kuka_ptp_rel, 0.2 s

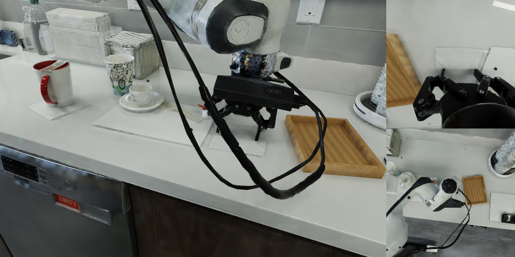R joints -17 57 -20 -58 25 114 -47, 703 -354 5, 7 7 -100, -16 99 6, 87. Camera 164 -461 348, 79 32 -52, 39 -92 2

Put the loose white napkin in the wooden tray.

PTP_REL {A1 0.20, A2 -0.50, A3 0.03, A4 -1.10, A5 0.03, A6 0.73, A7 -0.25}
